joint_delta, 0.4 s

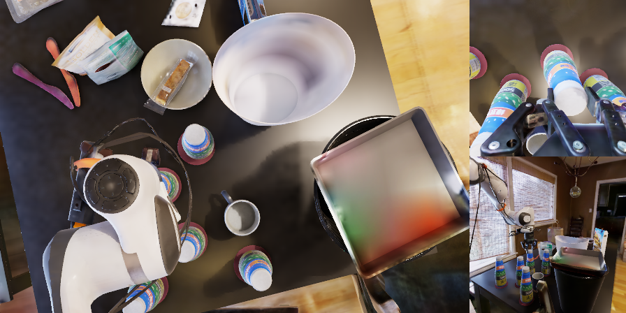R joints -2 8 13 -126 -4 134 115, 536 107 205, 0 0 -100, 98 -18 0, 41. Camera 519 -25 1153, 8 -3 -100, -2 -100 3

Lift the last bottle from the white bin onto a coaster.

R500501500503500498501540
